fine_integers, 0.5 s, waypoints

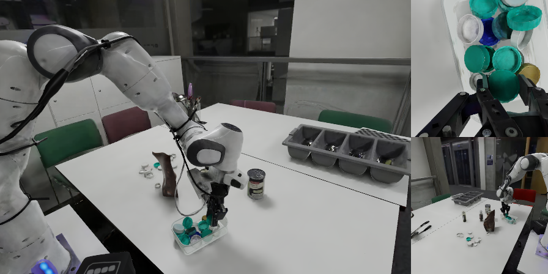R 451 -261 52, -22 10 -97, 46 89 -1, 40. Camera 30 -659 636, 66 63 -42, 67 -74 -6
45101,-26148,5232,-6964,-28154,-655,3987

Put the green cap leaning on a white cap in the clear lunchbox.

45988,-26381,4526,-6745,-28156,-788,0
